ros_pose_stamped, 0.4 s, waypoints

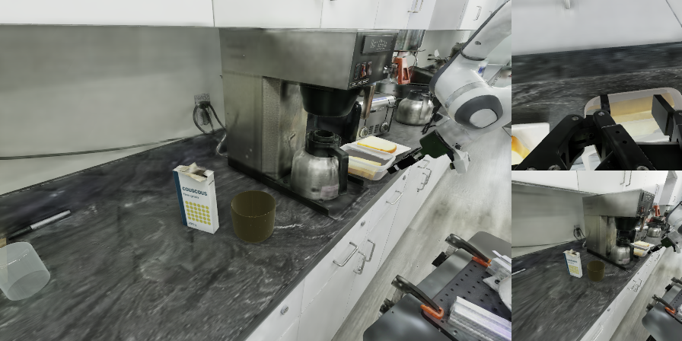R 432 -149 33, 57 28 -77, -27 95 15, 47. Camera 53 634 438, 75 -46 -48, -53 -85 -1
pose: {position: {x: 0.4318, y: -0.1486, z: 0.0334}, orientation: {x: -0.104, y: 0.936, z: 0.113, w: 0.316}}
gripper: {position: 0.0465}

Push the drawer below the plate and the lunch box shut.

pose: {position: {x: 0.4208, y: -0.1505, z: 0.0283}, orientation: {x: -0.103, y: 0.940, z: 0.109, w: 0.307}}
gripper: {position: 0.0463}
